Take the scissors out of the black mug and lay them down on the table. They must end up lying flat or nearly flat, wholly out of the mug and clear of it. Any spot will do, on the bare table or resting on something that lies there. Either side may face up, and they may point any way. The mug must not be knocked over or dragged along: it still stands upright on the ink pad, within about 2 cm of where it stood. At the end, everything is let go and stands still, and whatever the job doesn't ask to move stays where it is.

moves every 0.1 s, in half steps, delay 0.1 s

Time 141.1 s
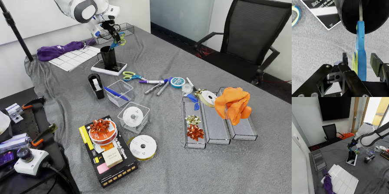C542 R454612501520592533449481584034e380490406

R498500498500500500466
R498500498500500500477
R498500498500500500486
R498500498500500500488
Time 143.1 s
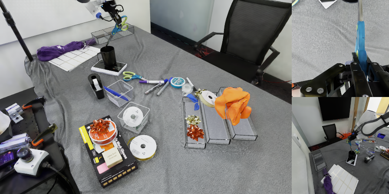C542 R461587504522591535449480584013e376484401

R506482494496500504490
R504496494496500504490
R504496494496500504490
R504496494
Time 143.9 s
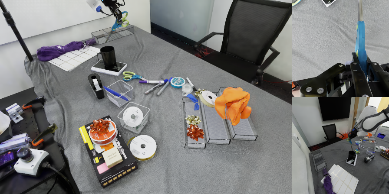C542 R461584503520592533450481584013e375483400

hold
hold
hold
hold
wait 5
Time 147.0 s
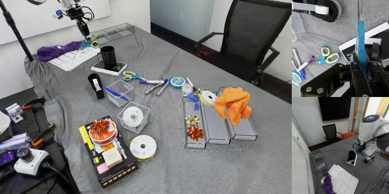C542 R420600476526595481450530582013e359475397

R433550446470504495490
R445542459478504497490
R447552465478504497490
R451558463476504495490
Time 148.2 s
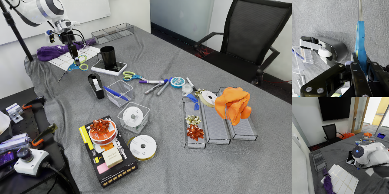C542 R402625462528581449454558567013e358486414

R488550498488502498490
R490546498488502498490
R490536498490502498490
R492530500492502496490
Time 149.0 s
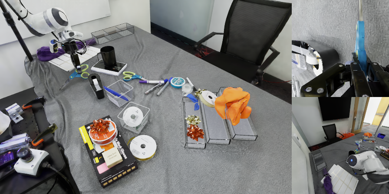C542 R401637461529576442455564562013e359496423

R492518498
R492514500
R492510500
R492506502
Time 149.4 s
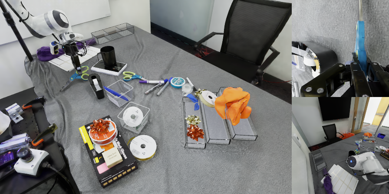C542 R401639461529576442455565562013e359498424

R494502502
R494500500
R492500500
R494500500
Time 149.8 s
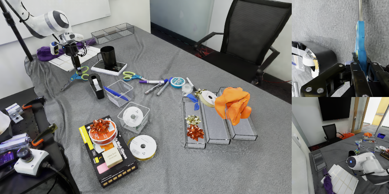C542 R401640461529576442455565562013e359498425

R494500498
R496500496
R498500496
R500500494
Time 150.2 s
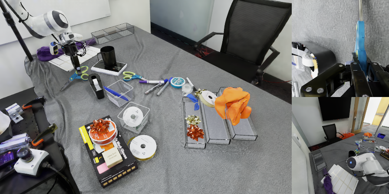C542 R400640462529576442456565562013e358498425

R500500494
R500500496
hold
hold
R502498500502500502540
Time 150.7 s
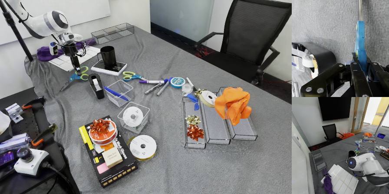C542 R400640461529576442456565562013e358498425

R502498500502500502540
R502498500502500502540
R502498500502500502540
R500498500502500502540
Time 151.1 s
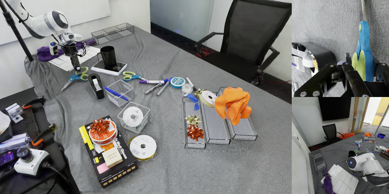C542 R400640461529576441456565562043e359498425

R500498500502500502540
R500498500502500502535
R498498500502500502526
R498498500500500502517
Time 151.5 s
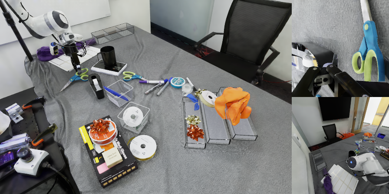C542 R400640461529576442456564562081e359498424

R498500500500500500507
hold
hold
hold
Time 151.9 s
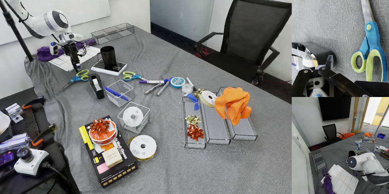C542 R400640461529576442456564563088e359497424

hold
hold
hold
hold
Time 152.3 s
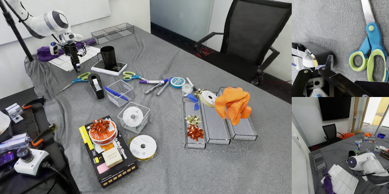C542 R400640461529576442456564563088e359497424

R488500514
R479500528
R469484543502500502500
R463466555504502504500
R469430543512502510500
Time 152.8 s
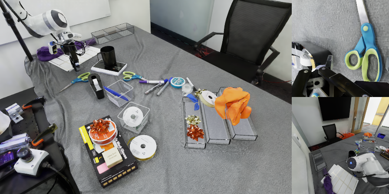C542 R398639464529577444455563563088e358497424

R479398528522502518500
R490374512529502525500
R494364500535502529500
R494372490533502527500
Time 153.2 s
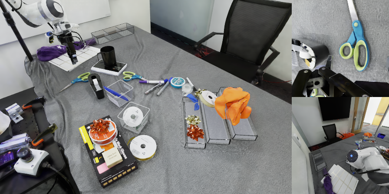C542 R395625471521587454449549571088e357488415

R492384486529500523500
R488426486520500514500
R484464488512500508500
R484492492506500504500
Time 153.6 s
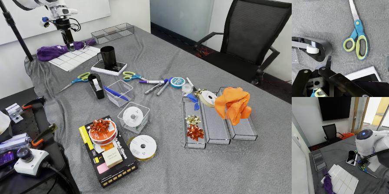C542 R395609470513593466446536576088e356478402

R488506496
R492508500
R496504502
R498502504
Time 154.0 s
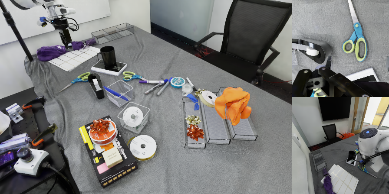C542 R394610469512593466446535576088e356476400

hold
hold
hold
hold
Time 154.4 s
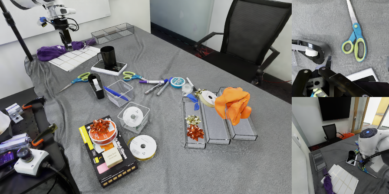C542 R393610470512594467446534577088e356476400

hold
hold
hold
hold
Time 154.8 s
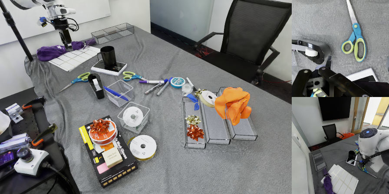C542 R393610470512594467446534577088e356476400

hold
hold
hold
hold
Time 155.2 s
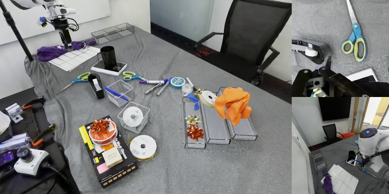C542 R393610470512594467446534577088e356476400

hold
hold
hold
hold
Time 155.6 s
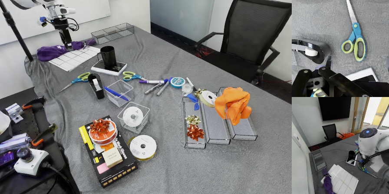C542 R394610470512594467446534577088e356476400

done
